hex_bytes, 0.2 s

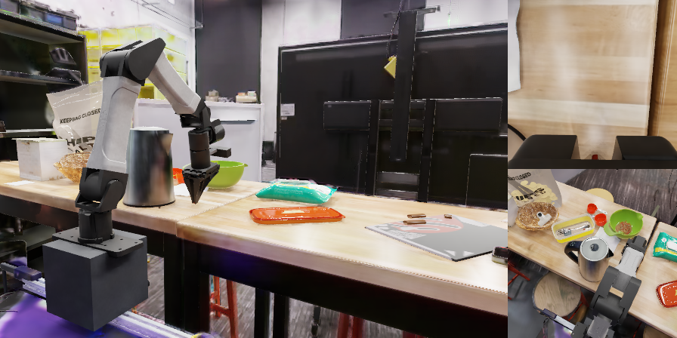R -168 233 986, 4 97 23, 89 7 -45, 6. Camera 252, 0 14 99, 100 -2 0

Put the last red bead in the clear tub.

8287F77898018077FFF71
